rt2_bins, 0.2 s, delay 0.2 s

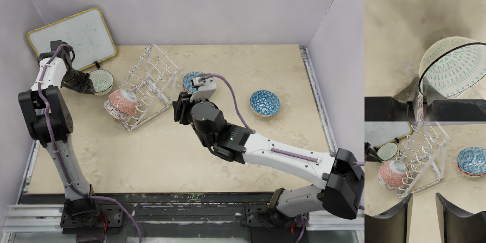R 291 11 262, 90 37 -23, 31 -91 -26, 34. L 467 368 70, 27 -4 -96, 89 -38 27, 4. Camera -165 15 963, 48 -1 -87, 0 -100 1

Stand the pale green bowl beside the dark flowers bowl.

0 128 128 128 128 128 128 156 128 128 128 128 129 128 255
